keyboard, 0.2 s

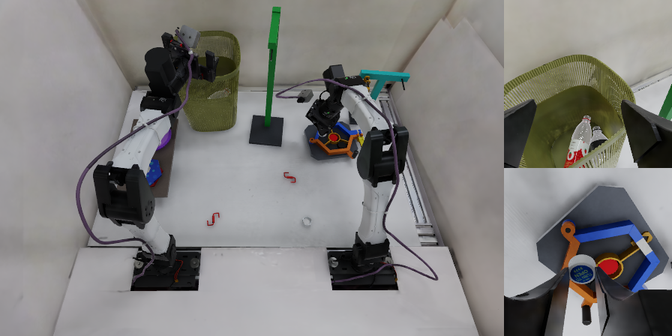R 260 834 643, -24 95 21, 53 -5 85, 28. L -145 557 711, 41 -8 91, 91 13 -40, 90. Camera 943, 0 87 50, 100 0 0

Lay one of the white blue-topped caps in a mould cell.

R> d6 f1 w6 q1 x10
